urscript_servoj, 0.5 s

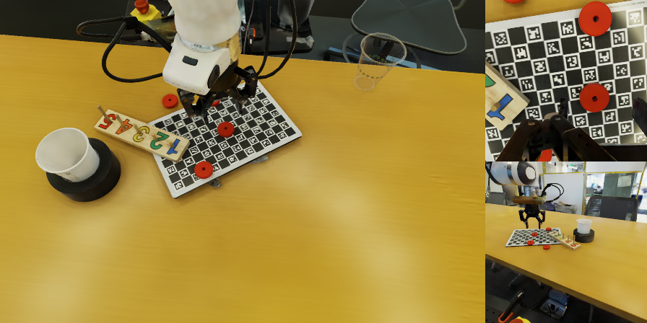R joints 1 13 5 -125 0 137 -15, 550 63 67, -3 3 -100, -35 94 4, 64. Camera 894 95 543, -44 1 -90, 1 100 1
servoj([0.0128, 0.2298, 0.0895, -2.1777, -0.0011, 2.3918, -0.2583])
rq_move(61)

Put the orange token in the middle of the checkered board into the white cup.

servoj([0.0366, 0.2983, 0.0774, -2.1984, -0.0504, 2.5075, -0.2097])
